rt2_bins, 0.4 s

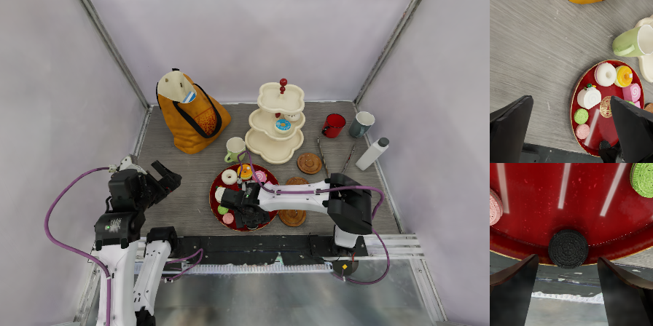R 85 7 49, 16 2 -99, 20 -98 1, 65. L 175 289 217, 80 1 -60, 36 -81 47, 86. Camera -116 16 854, 50 2 -87, -1 -100 -2

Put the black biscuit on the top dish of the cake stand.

0 129 128 119 128 128 128 66 128 128 128 128 128 128 0
